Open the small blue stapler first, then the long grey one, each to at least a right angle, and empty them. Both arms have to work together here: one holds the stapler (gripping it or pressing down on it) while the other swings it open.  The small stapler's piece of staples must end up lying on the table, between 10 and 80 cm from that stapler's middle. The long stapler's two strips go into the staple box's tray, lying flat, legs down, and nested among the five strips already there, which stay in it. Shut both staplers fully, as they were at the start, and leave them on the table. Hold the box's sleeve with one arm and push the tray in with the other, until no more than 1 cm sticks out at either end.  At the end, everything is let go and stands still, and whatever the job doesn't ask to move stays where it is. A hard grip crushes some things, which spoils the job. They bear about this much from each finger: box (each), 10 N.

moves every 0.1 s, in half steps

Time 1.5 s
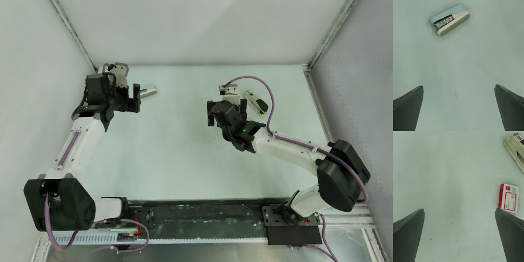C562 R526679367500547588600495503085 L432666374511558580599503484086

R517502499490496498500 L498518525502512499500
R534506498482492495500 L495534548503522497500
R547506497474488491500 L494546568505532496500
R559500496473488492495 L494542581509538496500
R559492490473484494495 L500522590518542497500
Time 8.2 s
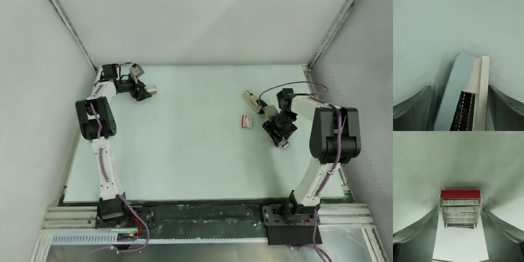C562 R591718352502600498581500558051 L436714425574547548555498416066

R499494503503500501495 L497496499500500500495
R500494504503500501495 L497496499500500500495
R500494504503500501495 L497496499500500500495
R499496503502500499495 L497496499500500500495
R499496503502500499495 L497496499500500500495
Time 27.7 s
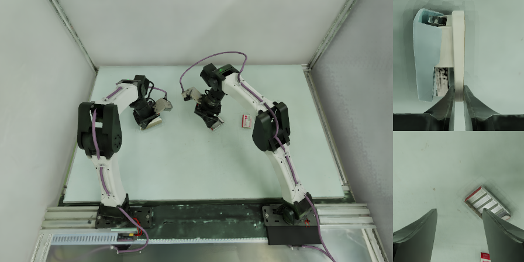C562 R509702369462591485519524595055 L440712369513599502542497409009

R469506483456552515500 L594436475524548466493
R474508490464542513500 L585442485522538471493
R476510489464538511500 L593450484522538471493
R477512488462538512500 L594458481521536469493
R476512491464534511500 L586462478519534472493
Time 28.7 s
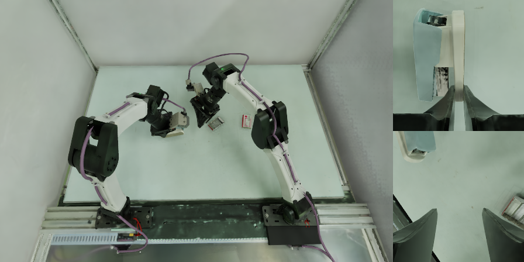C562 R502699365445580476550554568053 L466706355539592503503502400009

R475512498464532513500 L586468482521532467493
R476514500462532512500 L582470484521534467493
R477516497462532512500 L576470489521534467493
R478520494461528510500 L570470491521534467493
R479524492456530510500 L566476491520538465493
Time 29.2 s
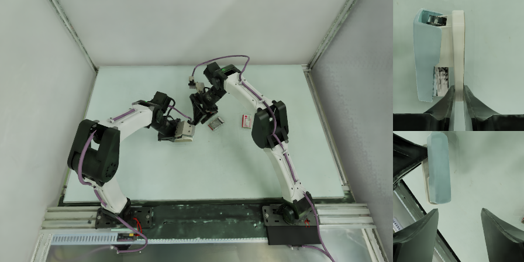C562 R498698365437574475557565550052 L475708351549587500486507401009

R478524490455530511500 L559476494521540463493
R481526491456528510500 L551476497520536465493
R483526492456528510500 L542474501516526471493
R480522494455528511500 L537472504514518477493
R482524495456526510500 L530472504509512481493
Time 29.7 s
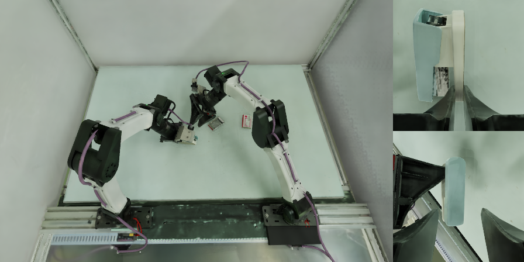C562 R494699364431567472561575527052 L479708349557582497473515405009

R482522495456526510500 L528474503508508483493
R483526492455526511500 L525474502507508486493
R485528491456524510500 L523474503505506487493
R491520495465518509500 L520476502505506487493
R494510501478512510500 L514478503504504489493
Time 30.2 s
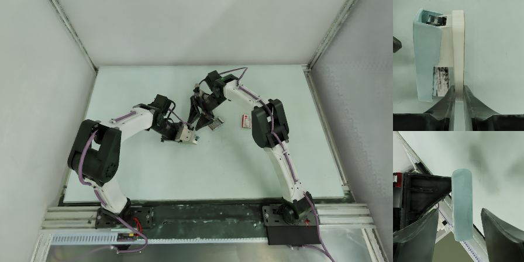C562 R491701362426560469561579505052 L481707349561579496472517406009

R498508501484506509500 L511482504504502494493
R502512499488504507500 L506486504
R503514497487502506500 L502492504
R505514496487502506500 L500498504
R505516496489502505500 L500498504
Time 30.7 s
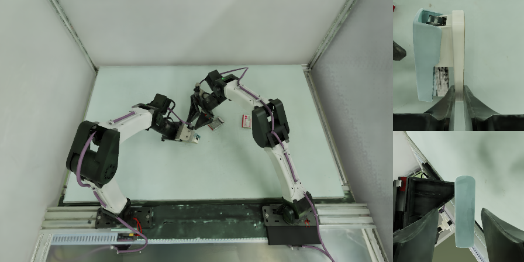C562 R491700363423556469559581502052 L482705350563578497471519406009

R505518496492502501500 L500498504
R503516497 L500498504
R499508498 L499498503
hold
hold
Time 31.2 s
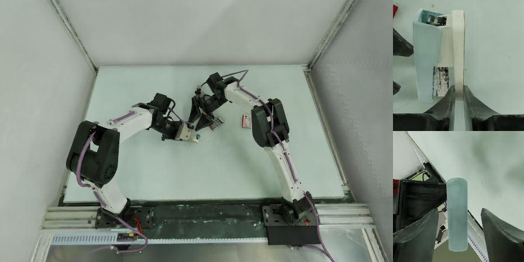C562 R491702362423555468559581499052 L483705350563577497471520406009

hold
hold
R486504493
R476512489
R468516486
R465516485
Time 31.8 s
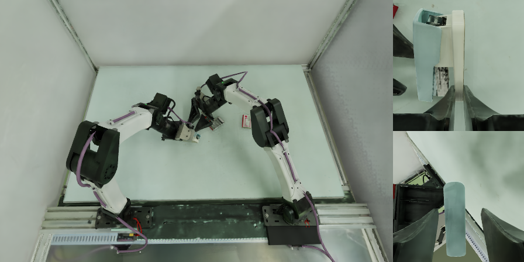C562 R490704362423555468559581497052 L483705350563577497471520406009

R463512485
R474508490
R478506494
R483508496
R480510494
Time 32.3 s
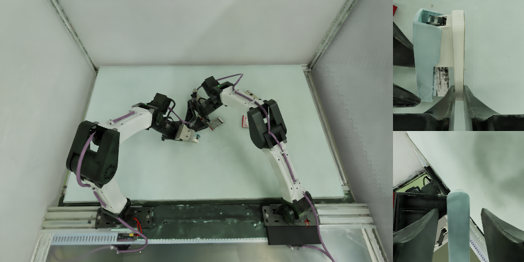C562 R486705360422554468558582497052 L482705350563578497471519406009

R478512490504500498500
R477514488
R481510491
R486502497
R490500502506500499460
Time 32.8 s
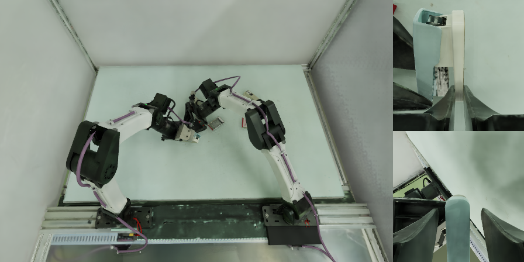C562 R484707359422554468558582497046 L482705350563578497471519406009

R494500501506500498460
R494500501506500498460
R496502500506500498474
R496502500506500498474
R496502500506500498474
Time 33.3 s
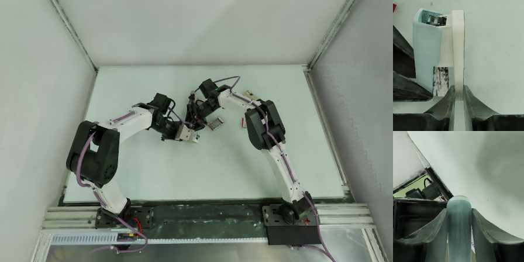C562 R484707359421553468557582497027 L482705350562578497471519406009

R497502499505500496490
R497502499505500496490
hold
hold
L503498503
L503498503
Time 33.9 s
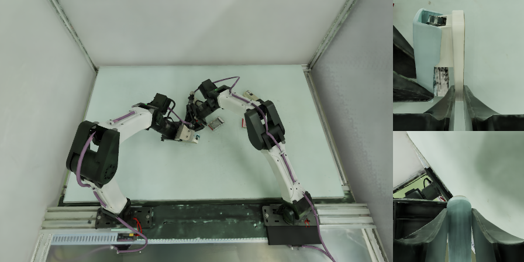C562 R483707359422553468557582497027 L482705350562579497471519406009

L503498503
L503498503
L503498503
L503498503
L503498503
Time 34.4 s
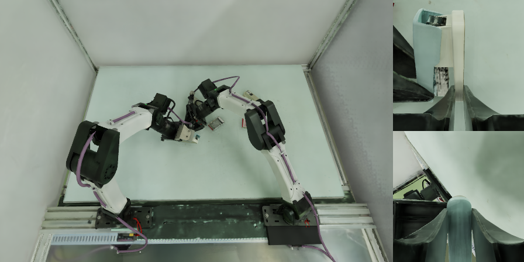C562 R483707359422555469558581498027 L482705350562579497472519406009

L503498503
L505498502
L505498502
L505498502
R508498525504516498490 L503500507488492497493
R516498547507530495490 L504502514473484494493
R522498571509544492490 L502502519461476491493
R526496589513552490490 L501502523454470489493
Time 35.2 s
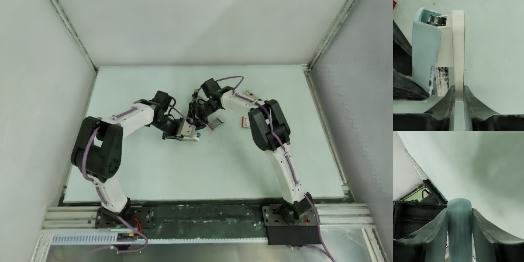C562 R485708363422559481561579495028 L483706352564577493477510403009

R525496594512554488490 L498502520450468491493
R526498589510554487490 L496502517449466492493
R526500585509552485490 L496502515446466491493
R528502579511552484490 L494504511444466492493
R526506576508548483490 L495504513444468492493
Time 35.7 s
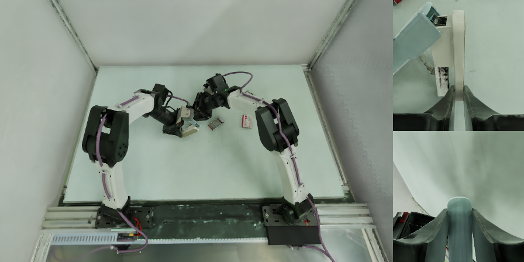C562 R489708378428569512567573486027 L482707357569571485495484401009

R525508572505544482490 L495502513442468492493
R519508570504538483490 L494502516442468492493
R518508566501534482490 L492500517442468492493
R510504548500524489490 L491498508456476495493
R502514536496520491490 L487504501455476496493
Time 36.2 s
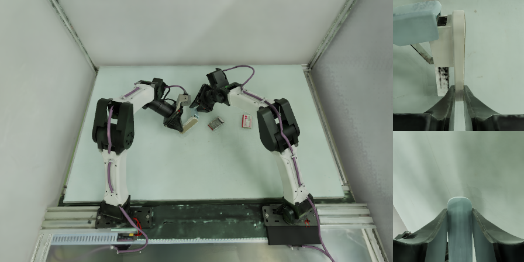C562 R494708391444575535573565478027 L482707364574564480509461408009

R498524525491516493490 L484510494454478498493
R495524528491516493490 L483512496453478496493
R494522520490512498490 L483512496462482499493
R495522513490510498490 L485510491464484498493
R494520511489508500490 L485510491467484499493
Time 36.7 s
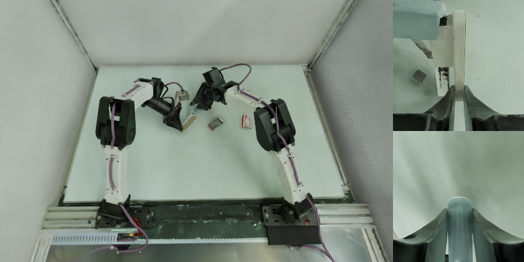C562 R494709396454578542576559474027 L482707366577559477516447417009

R494518516491508500490 L485510496467484499493
R492520517493508499490 L484512498467484499493
R492522517493508499490 L483512496467486499493
R492520512491508500490 L484512494469486498493
R491520504488504503490 L484510489474490500493
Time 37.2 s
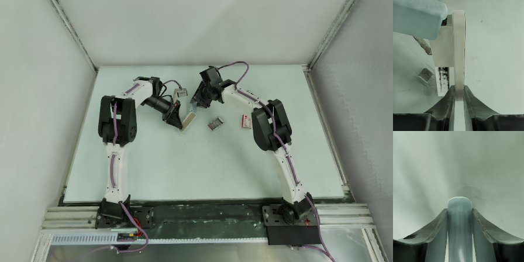C562 R495710400461579547578556472027 L481708368580556477520439423009

R491518500487502506490 L486510487478492501493
R492518497486502508490 L486510488481494502493
R492518497486500508490 L486510488483494501493
R492518497486500508490 L486512488483494501493
R490518498487500510490 L486512488486496502493
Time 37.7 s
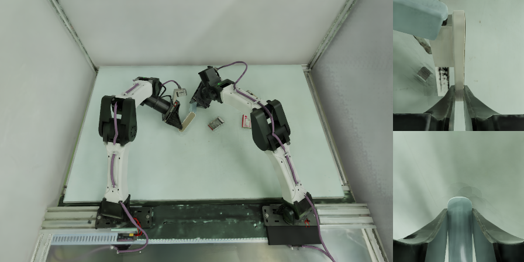C562 R494711400462580547579554471027 L481708367580555476521436426009

R492512497489500509490 L487508490487496501493
R495506498491500510490 L492504492492498501493
R496496500495500509490 L497500497
R497490503499500507490
R500488504
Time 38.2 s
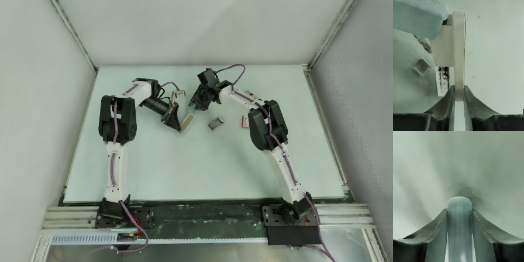C562 R493714398461581543578554468027 L480709366580554474523432430009

R501488506
R501488506
R499488507
R498490505
R498490505
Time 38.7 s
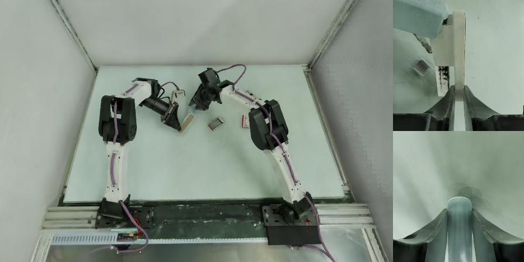C562 R493713398459581542577555468027 L480709366580553474522432430009

R498490505
R498490505
R497480488500494509490 L502494490514508503493
R497472473495486518490 L505484481528516503493
R496468456491480524490 L507482471539524505493
R496462441489474529490 L509478466549530507493
R497454438490472528490 L512474467555532507493
R495454439495470528490 L511476469560534507493
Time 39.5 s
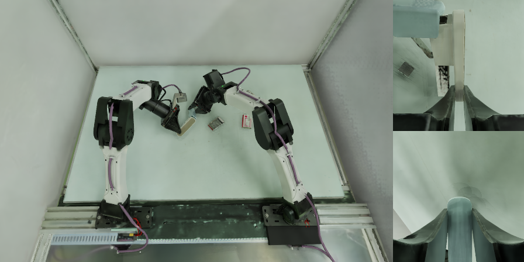C562 R492711390444578529572563470027 L480707361578558476516445418009

R493460438496468526490 L510482472560534509493
R494466435498468525490 L510488472560536509493
R490474432495464524490 L510492474561536511493
R490478430492460523490 L510494474561538511493
R484482428491456524490 L508494477562538512493
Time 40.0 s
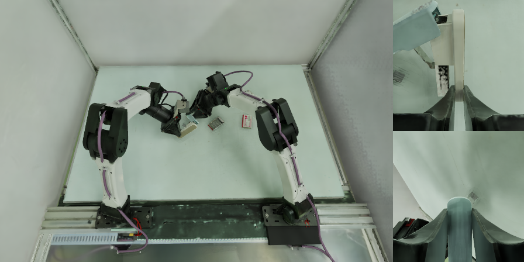C562 R489707380428569512566573480027 L481704356573566483503472404009

R484486422488454523490 L509496476560538513493
R482494418486452519490 L509498474558540514493
R480500419486452517490 L507502475554538514493
R482506434488460512490 L504506479543530514493
R480512434489464509490 L501510478536528513493
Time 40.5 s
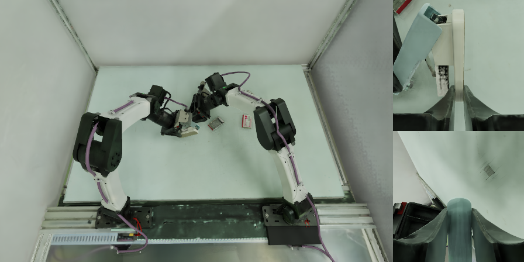C562 R486704370421560492561579491027 L482703354569572492488500401009

R484514437488466507490 L503510477532524513493
R485514439489468505490 L503508477530524513493
R487512445489472505490 L501508478527522512493
R490512448489474505490 L503506477524520511493
R494514455490480502490 L504508479520518511493
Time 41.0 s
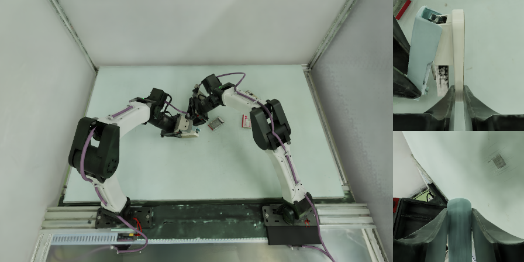C562 R484704365421558480559580497027 L482703353567574496481512403009

R495518459490480502490 L504512483523522512493
R495520459490482502490 L505514487524526511493
R493522457490482502490 L505516491529532511493
R493522459489484500490 L503514488524528511493
R496520465489488500490 L503512486517522510493
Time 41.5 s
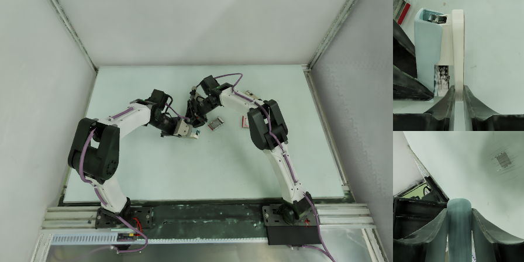C562 R484705363421556475558581500027 L482704354566575497472521406009

R497518468491490500490 L504512483513518510493
R497516468491490500490 L504510483510514509493
R497516468491490500490 L504510483510514509493
R497516468491490500490 L505510482510514509493
R496514471491492500490 L504508485508512509493
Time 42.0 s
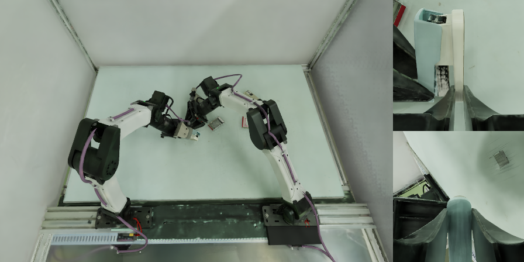C562 R484706362421555473558581499027 L482705353565576497468523408009

R496510476493494499490 L502502490508508508493
R495506483 L500498496506504504493
R494504487
R495504489
R497504493 L503498503
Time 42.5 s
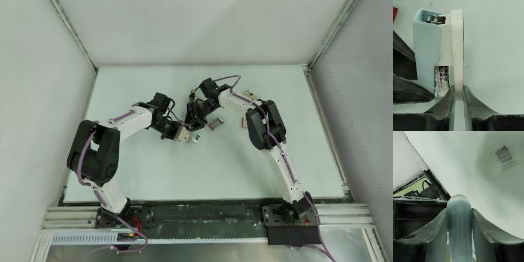C562 R484707360422555470557582499027 L482705351562578497465524410009

R498504494 L504498505
R498504494 L504498505
R498504496 L504498505
R498504496 L502498506
R498504496 L502498506
R498504496 L502498506
R498504496 L502498506
R498504496 L502498506
R498504496 L502498506
R498504496 L502498506
R498504496 L502498506
R499504498 L502498506
R499504498 L504498505
R499502498 L501498502
R500500500 L500500500
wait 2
R501498502501500502535
R499498503501500502535
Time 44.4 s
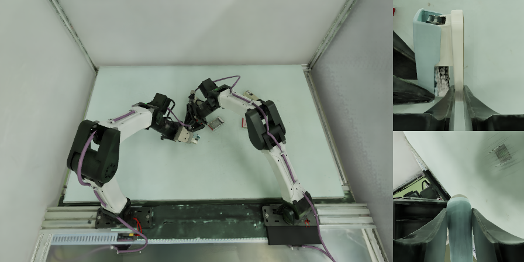C562 R483707359423556469559581498043 L482705351562578497464525410009

R499498503501500502533
R508494514504500505500 L496498495
R509492516505500507500 L497496499
R508492514505500507500 L497496499
R508492514505500507500 L497496499
R522484521505500507500 L497496499
R536474528504500505500 L497498499
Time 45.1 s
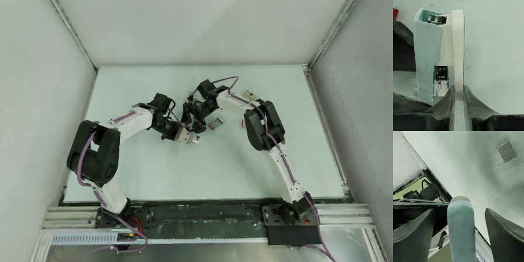C562 R483707358423555468559581497061 L482705352562578498464526410009

R546466530 L498498496
R555462537 L499502492494500501493
R561466539 L496504486491500504493
R563472534 L496504486491500504493
R565472531517502493500 L494504487491500504493
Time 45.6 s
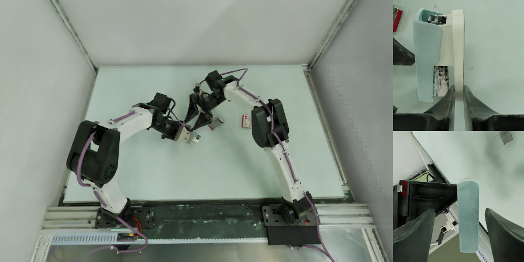C562 R490699364421554470557582499061 L483705352563578498464527411009

R567470528531502487500 L496504491493500503493
R577466532542502482500 L474498496494494511493
R588450543553502477500 L454492498494488522493
R580446544550502480500 L451492502497486523493
R589454551549504477500 L428492505497484529493
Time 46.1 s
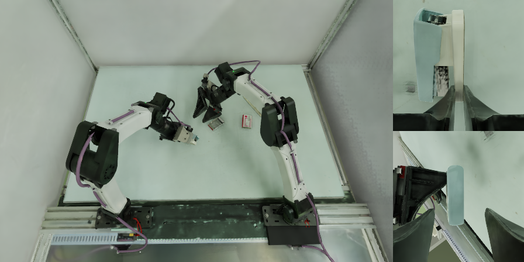C562 R500693369424562480561578514061 L480704349558581495464521409009

R596466550545504474500 L411496506499482533493
R601474552543504473500 L398498507500480535493
R607472556542504471500 L393502505500482535493
R611464561545502472500 L394504502499484533493
R613456564546502471500 L393508500499486533493
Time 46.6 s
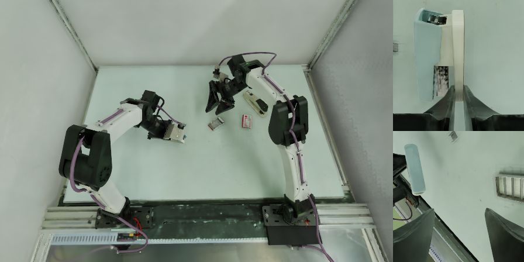C562 R514692377431572492569568526061 L465703350547588500472514405009

R590456552542500475500 L415508500499492529493
R592456552541500474500 L416510497499492529493
R595458553541500474500 L413510496499492529493
R604458560542500471500 L400512495498490531493
R594462551537502475500 L415512495499492529493
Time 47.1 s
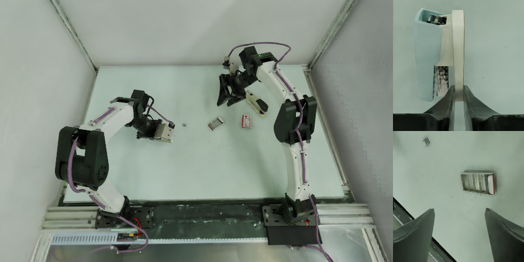C562 R527690385438579503574556537061 L452704351536593502478511403009

R599464553536502472500 L415516491498492531493
R601472552535502470500 L416520488495492533493
R609470560538502466500 L407522486494488535493
R595476553533502470500 L417522486494490531493
R601486552531504467500 L429526483493490534493
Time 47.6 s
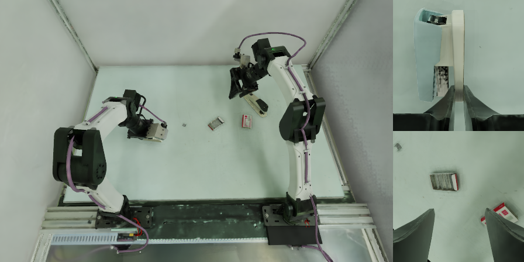C562 R540687393447583515579542545061 L441705352525597504483508402009

R602496554531502465500 L440532482492490536493
R609500560533502462500 L442536482491486539493
R616506567537504455500 L452532484490488533493
R613514571539504455500 L461530484491490526493
R605518566537504455500 L470528487491494519493
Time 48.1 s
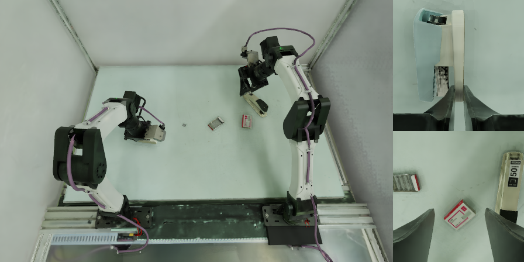C562 R553690400460588526583523551061 L435707351513599503487505401009

R587524550529504461500 L477524488494496516493
R573516543526504469500 L479524487493498514493
R563504540525506476500 L480524489492498512493
R557498536524506479500 L484522489494498511493
R554490533523508482500 L489514494497498508493
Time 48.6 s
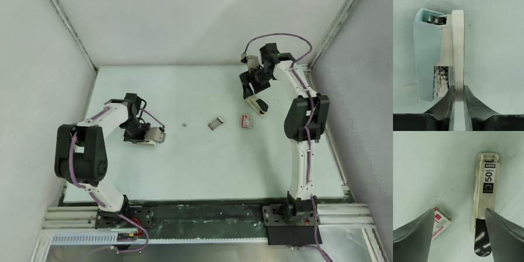C562 R558699404468590530584512553061 L433710349508600500488501401009

R552488530521508482500 L493504499
R549484527519508483500
R551482526519508483500 L502496504
R550482524517508484500 L503498501
R549482522517508484500 L503498501
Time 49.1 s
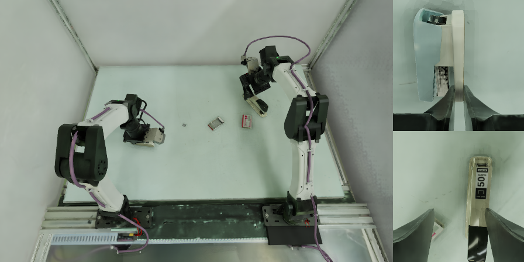C562 R560702405471590532584508553061 L432710349506600500489501401009

R545476520516508487500 L503498501
R545474518514508487500
R542470517514508487500
R542468517514508487500
R542468517514508487500
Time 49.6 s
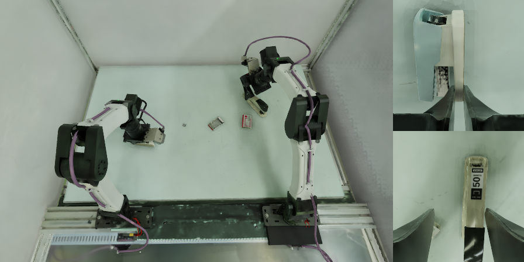C562 R562703406472590534585506553061 L432710349506600500488501401009

R537470515512506488500
R526476510509504492500
R511488506507502495500
R501502502
R497510497
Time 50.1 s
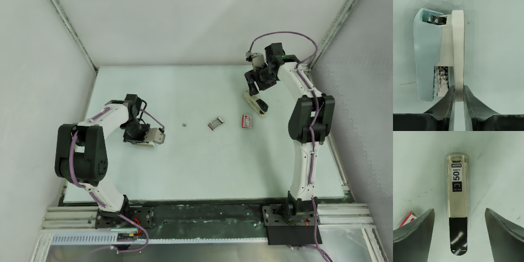C562 R566698408477589540586499551061 L432710349506600500488501401009

R495510498
R495508498
R495508498
R495508498
R495506498
R497506497
R497506499
R499506498
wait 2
R497524499 L500512500
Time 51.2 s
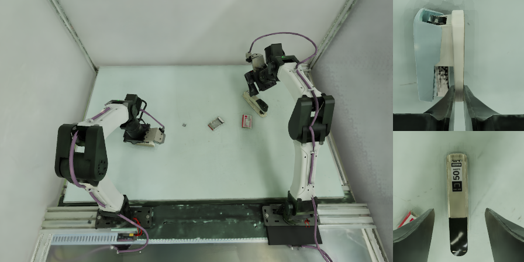C562 R566699408477589540586499551061 L432710349507600500488501401009

R497544499 L501524502
R497562497498498501500 L501524502
R498564501 L500520500
R497562508 L500516500
R496564511 L499514498
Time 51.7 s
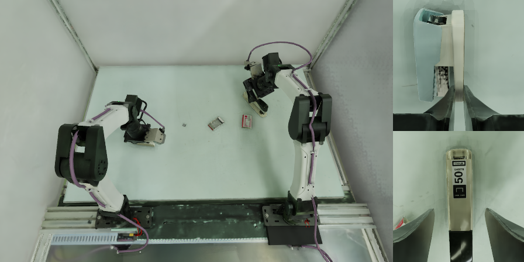C562 R567709406478590538586500551061 L432711350507600502488503401009

R496550511 L500514496
R496544511 L499514494496502500514
R495546509 L499514494496502500506
R498542505 L500512496496500500505
R496540502 L498510496
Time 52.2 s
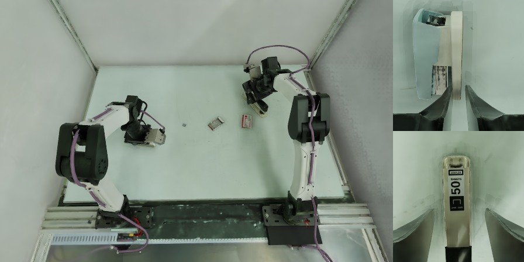C562 R566713407477588541586499551061 L433713350507600501488502401014

R497534497 L498496496
R497528497 L499482498
R497526497 L499474498
R498526494494498501500 L498474501
R498524494494498501500 L498468501
